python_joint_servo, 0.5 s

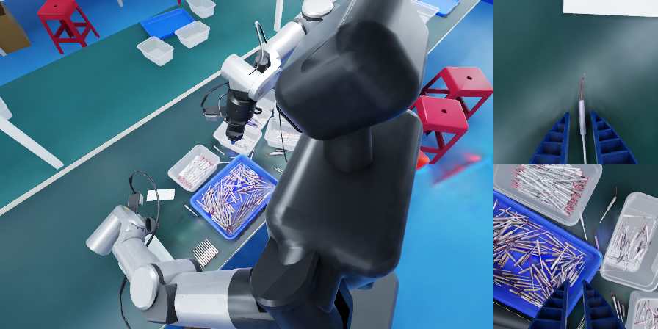R joints -73 -73 65 -129 103 -78 150, 329 -176 218, 19 5 -98, 26 -97 0, 15. L joints -56 32 -45 -39 -110 -58 -46, 513 197 12, 19 -24 -95, -78 -62 0, 22. Camera 62 257 917, 22 -45 -86, -90 -44 0
right.servo_j([-1.268, -1.272, 1.138, -2.243, 1.799, -1.362, 2.618])
right.gripper.move(0.015)
left.servo_j([-0.982, 0.551, -0.777, -0.675, -1.918, -1.009, -0.800])
left.gripper.move(0.022)

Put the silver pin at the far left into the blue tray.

right.gripper.move(0.014)
left.gripper.move(0.000)
